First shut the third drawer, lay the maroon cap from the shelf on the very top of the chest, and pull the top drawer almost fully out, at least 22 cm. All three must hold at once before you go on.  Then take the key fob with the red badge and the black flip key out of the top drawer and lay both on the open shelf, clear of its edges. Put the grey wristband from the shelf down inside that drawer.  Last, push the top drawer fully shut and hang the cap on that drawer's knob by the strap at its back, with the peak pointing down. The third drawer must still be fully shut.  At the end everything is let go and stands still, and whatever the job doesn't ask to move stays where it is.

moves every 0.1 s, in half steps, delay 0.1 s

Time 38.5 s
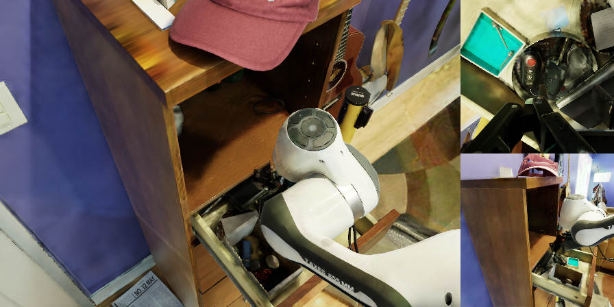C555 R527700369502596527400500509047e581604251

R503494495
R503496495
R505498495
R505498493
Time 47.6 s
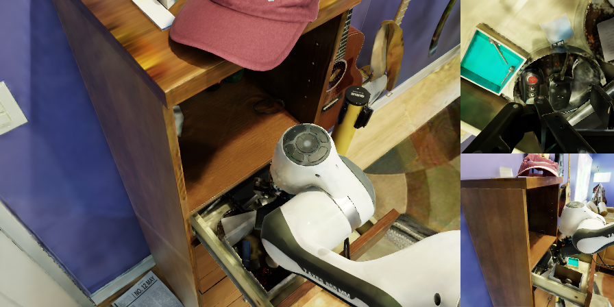C555 R528708367505596527401500515037e580604253

R503526524500496500500
R504524528502494502500
R506522527502494502500
R505516521500494502500
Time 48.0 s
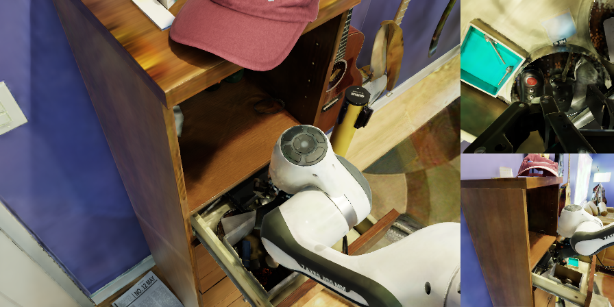C555 R528711370504596527401500514037e579604256

R506514519500494500500
R504510520500492500500
R504512520502492500500
R505514521502492500500
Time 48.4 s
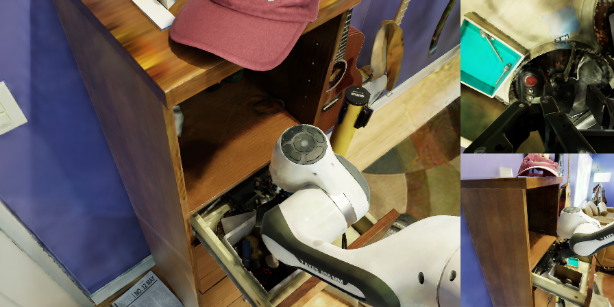C555 R528713372504596527401500514037e579605259

R507514521502492500500
R506510517500492500500
R505506513500494502500
R504500509
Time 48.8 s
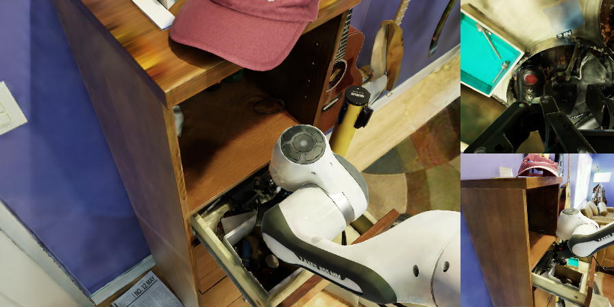C555 R528715373504596527401501512037e578605261

R504498507
R503498505
R503498505
R503498503
